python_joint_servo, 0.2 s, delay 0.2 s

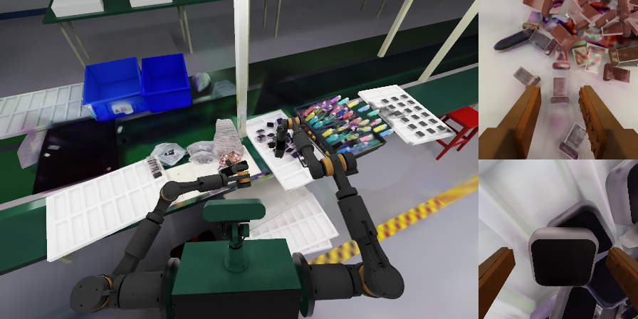R joints 39 98 76 22 10 65 -76, 691 -260 60, 24 -8 -97, 95 -17 25, 59. L joints -38 114 25 -51 -80 78 -102, 594 29 21, 53 24 -82, 40 -91 0, 24. Camera -97 -4 1001, 62 -2 -79, -4 -100 0
right.servo_j([0.688, 1.707, 1.330, 0.383, 0.169, 1.143, -1.319])
right.gripper.move(0.059)
left.servo_j([-0.661, 1.983, 0.445, -0.889, -1.395, 1.370, -1.773])
left.gripper.move(0.024)

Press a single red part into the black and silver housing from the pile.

right.servo_j([0.669, 1.707, 1.325, 0.357, 0.167, 1.154, -1.308])
right.gripper.move(0.058)
left.servo_j([-0.655, 1.983, 0.449, -0.890, -1.391, 1.366, -1.778])
left.gripper.move(0.023)
